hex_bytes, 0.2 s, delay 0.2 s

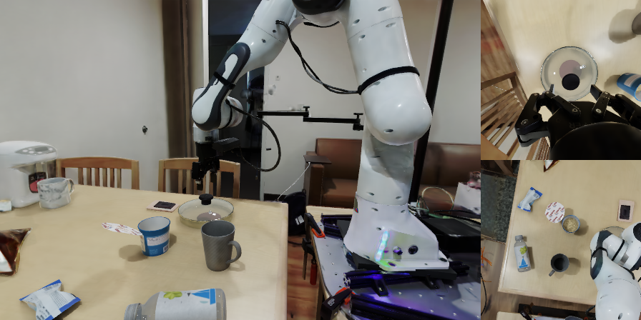R -117 298 846, 1 100 0, -40 0 -91, 89. Camera 416, 0 23 97, 100 -2 0

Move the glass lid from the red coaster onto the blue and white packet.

7F28088B4800800800000
